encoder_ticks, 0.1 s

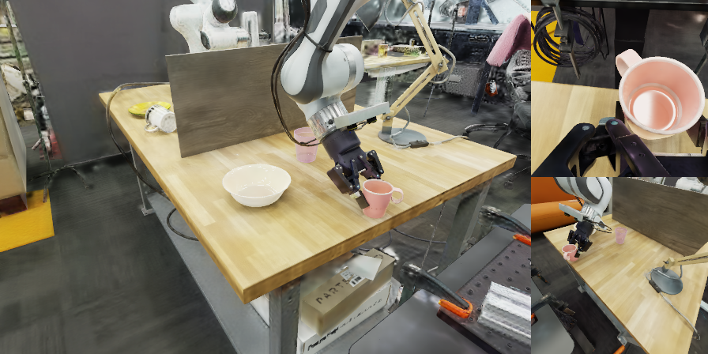R joints 5 38 -2 -116 1 108 -2, 376 19 34, -72 -4 -70, -5 100 -1, 56. Camera 13 547 421, 72 -50 -48, -58 -82 -2
2106,2477,2023,731,2064,3276,2023,56

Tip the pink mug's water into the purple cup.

2091,2433,2017,708,2092,3267,2035,16
